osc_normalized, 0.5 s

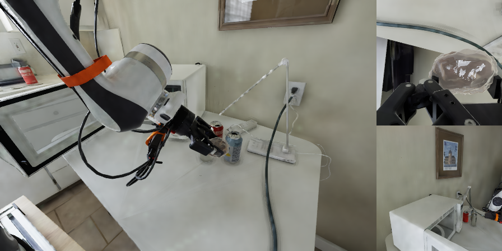R 449 -259 171, 30 -71 -63, 92 39 0, 57. Camera 92 -364 457, 75 43 -50, 48 -88 -5

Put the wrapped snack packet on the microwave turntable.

[0.045, 0.238, 0.028, -0.007, -0.011, 0.122, 0.61]
